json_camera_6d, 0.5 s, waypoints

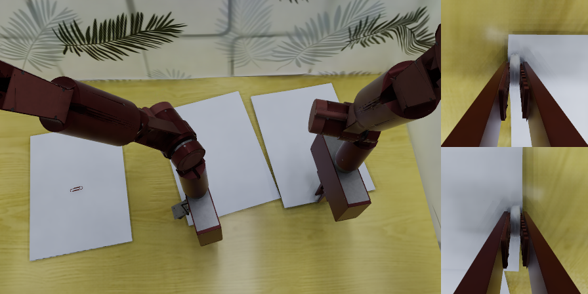R 220 105 923, -4 46 89, 21 87 -45, 8. L -37 147 907, 4 45 89, -30 -85 44, 8. Camera 893, 0 -46 -89
{"right": {"position": [0.220, 0.105, 0.923], "rotation": [0.977, -0.165, 0.134, 0.208, 0.871, -0.446], "gripper": 0.008}, "left": {"position": [-0.037, 0.147, 0.907], "rotation": [-0.953, 0.283, -0.104, -0.299, -0.847, 0.440], "gripper": 0.008}}

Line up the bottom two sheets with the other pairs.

{"right": {"position": [0.244, 0.102, 0.926], "rotation": [0.978, -0.163, 0.134, 0.206, 0.869, -0.449], "gripper": 0.000}, "left": {"position": [-0.046, 0.154, 0.903], "rotation": [-0.966, 0.246, -0.084, -0.257, -0.857, 0.447], "gripper": 0.000}}
